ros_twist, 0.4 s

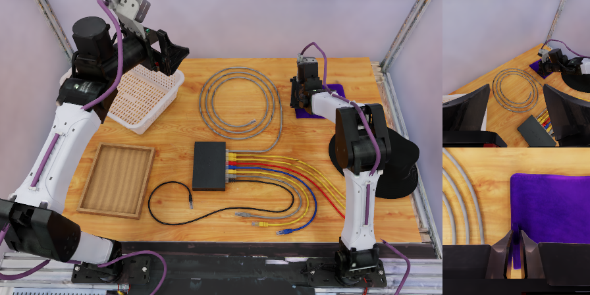R 562 -234 17, 72 -2 -69, -3 -100 0, 9. L 417 134 413, 76 -65 -8, -64 -76 9, 84. Camera -165 8 958, 50 1 -87, 1 -100 -1

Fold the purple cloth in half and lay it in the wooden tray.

right_twist: {linear: {x: -0.003, y: -0.011, z: 0.060}, angular: {x: 0.00, y: 0.02, z: 0.00}}
right_gripper: {position: 0.000}
left_twist: {linear: {x: 0.000, y: 0.000, z: 0.000}, angular: {x: 0.00, y: 0.00, z: 0.00}}
left_gripper: {position: 0.084}
